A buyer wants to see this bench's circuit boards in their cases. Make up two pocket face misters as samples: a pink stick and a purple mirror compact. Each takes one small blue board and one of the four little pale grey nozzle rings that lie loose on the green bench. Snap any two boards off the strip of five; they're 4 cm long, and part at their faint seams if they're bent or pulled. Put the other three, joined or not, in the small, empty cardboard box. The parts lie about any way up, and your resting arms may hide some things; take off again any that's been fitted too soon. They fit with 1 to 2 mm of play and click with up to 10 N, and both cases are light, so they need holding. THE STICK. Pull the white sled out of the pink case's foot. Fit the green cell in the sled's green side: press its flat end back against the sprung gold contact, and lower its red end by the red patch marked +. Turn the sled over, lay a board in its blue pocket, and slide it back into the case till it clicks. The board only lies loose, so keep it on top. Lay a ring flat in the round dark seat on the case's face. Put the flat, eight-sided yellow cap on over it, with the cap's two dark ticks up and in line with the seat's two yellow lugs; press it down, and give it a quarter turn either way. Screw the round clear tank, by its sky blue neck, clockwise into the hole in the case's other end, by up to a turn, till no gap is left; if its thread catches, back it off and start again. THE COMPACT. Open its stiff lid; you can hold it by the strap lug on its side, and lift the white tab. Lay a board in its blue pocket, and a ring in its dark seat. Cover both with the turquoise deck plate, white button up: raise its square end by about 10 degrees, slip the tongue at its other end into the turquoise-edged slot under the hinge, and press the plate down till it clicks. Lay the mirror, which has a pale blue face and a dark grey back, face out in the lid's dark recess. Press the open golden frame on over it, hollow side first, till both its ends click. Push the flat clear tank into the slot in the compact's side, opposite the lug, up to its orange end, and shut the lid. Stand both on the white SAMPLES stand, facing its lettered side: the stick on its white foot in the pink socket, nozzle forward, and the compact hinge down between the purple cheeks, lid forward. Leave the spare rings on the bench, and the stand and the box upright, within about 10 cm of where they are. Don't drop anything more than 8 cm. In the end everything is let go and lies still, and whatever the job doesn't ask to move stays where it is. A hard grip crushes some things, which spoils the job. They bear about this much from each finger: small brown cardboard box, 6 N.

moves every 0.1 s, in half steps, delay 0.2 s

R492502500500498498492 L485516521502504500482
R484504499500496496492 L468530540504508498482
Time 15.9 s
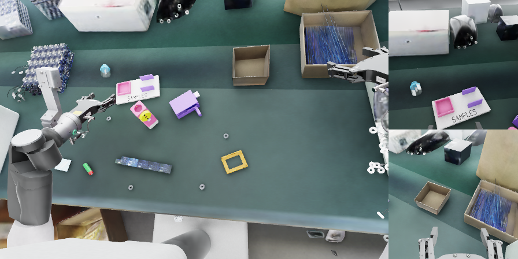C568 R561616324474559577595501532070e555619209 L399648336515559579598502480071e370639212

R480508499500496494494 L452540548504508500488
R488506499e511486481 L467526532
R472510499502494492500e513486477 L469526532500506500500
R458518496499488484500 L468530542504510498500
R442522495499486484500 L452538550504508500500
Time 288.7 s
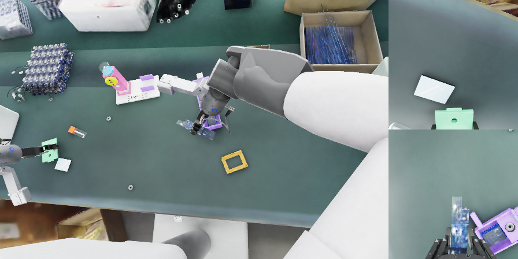C568 R472666312457590494542526587025e548566265 L334678302493594533402499481059e320566221

R532494538500510504490 L544500496500516500490
R538492548500512506490 L554500495500522500490
R549490558500514506490 L572500495500526498490
R549494560502512504490 L570500495500526500490
R549498558504512504490e502522500 L572500495500526500490
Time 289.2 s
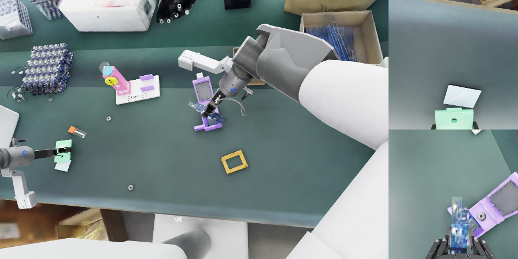C568 R481663322452587496548530582025e549567264 L346678301499594534400500498059e319567221

R547500558504512504490e500526500 L570500495500526498490
R547500556504514502490 L570500495500526498490
R547500558506514500490 L570498497502526500490
R543498558506512500490 L572498496502526500490
R543498558506512496490 L572498496500526498490
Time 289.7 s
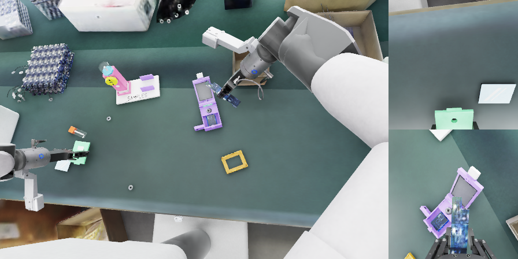C568 R494662338450586506557528577025e548571265 L365679298507594533403499523059e320573224

R543500560508514490490 L574498496500528498490
R539500556508514490490 L570498499502526498490
R539500556507514486490 L572498496502526498490
R541502558507514482490 L574498494500528500490
R535500554505512482490e473514517 L572498495500526498490e513552517
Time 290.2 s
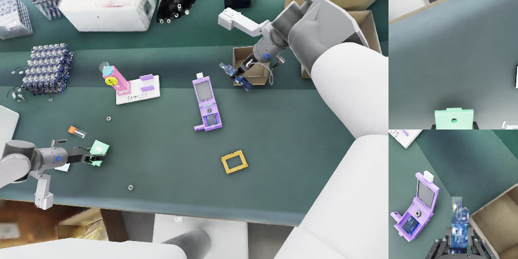C568 R506662353458589517569518570025e544572268 L383679297515594530411500546059e321582229

R532502548505512482490e475516517 L572498496500526498490e517552519
R524502545505514486490 L574502492500526498490
R524502539505510488490 L572500495502524498490
R517500529504506492490 L570500495500526498490
R513500521504504494490 L574500494500528500490
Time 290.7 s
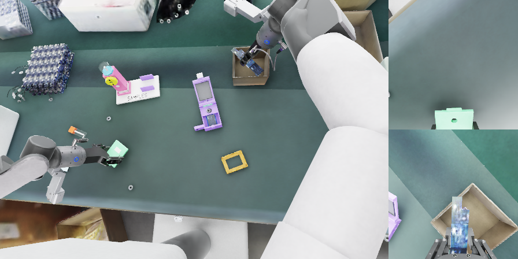C568 R514663364474593525577505563025e538574272 L399679295521594526423500564059e325592234

R509502516502504494490 L568500497500524500490
R504502508 L570500495500526498490e527518551
L570500495500528500490e529510559
L564498499502526500490
L568498499502526500490
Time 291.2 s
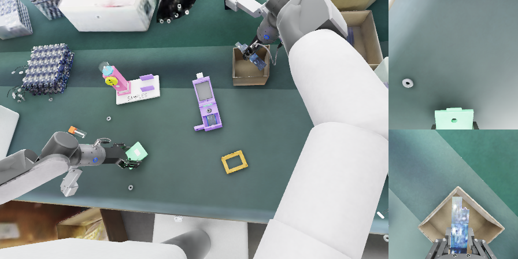C568 R517663368479594527580501561025e534575274 L416679293527594520440501580060e331600243

L570500497500526500490
L568500495500524500490e539492564
L566500497500526500490e541482568
L566500501502528502490
L564500501502524500490
